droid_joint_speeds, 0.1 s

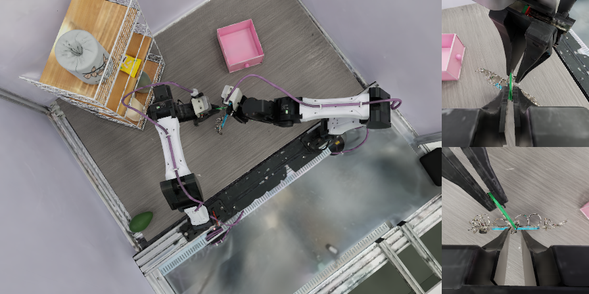R joints 52 80 60 -16 16 11, 278 -15 173, 69 44 -58, 54 -84 1, 19. L joints -20 113 100 -76 76 88, 299 28 212, -34 -91 -25, -94 35 2, 3. Camera 90 154 1181, 9 -6 -99, -58 -81 0

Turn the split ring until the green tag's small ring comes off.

[0.00, 0.01, 0.06, -0.07, 0.04, 0.02, 0.76, 0.00, 0.00, 0.00, 0.00, 0.00, 0.00, 1.00]
